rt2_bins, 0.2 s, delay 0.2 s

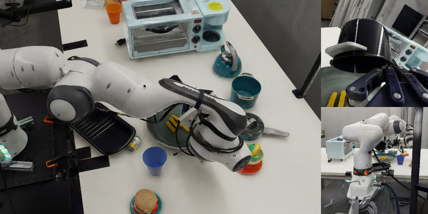R 653 -42 157, -16 98 -8, 87 18 47, 5. Camera 363 -846 1031, 15 65 -75, 97 -23 0

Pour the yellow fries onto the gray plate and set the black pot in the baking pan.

0 127 128 141 104 137 116 255
